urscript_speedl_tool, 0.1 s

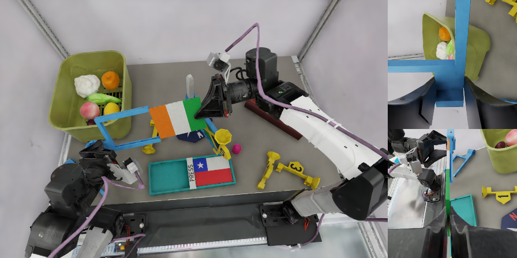R 8 487 294, -97 14 -18, -10 45 89, 4. L -272 568 223, 16 40 90, 19 88 -43, 40. Camera 816, -1 89 45, 100 1 0

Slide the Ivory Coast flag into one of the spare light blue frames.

speedl(in_tool([-0.009, 0.000, 0.001, 0.00, 0.00, 0.00]), a=5) # right
rq_move(255) # right
speedl(in_tool([0.019, -0.004, 0.005, 0.02, 0.08, 0.01]), a=5) # left
rq_move(255) # left
